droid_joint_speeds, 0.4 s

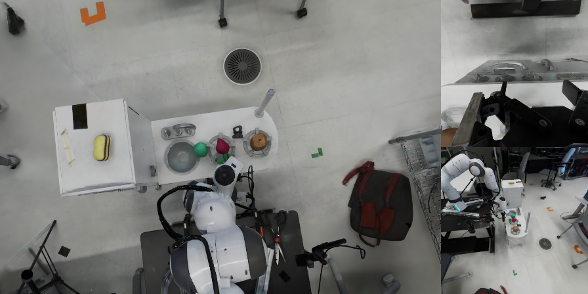R joints 5 62 -3 -115 22 173 -21, 486 -13 68, -6 1 -100, -4 100 1, 87. Camera 496 -5 1439, 10 0 -99, -10 -99 -1

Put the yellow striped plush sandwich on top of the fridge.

done
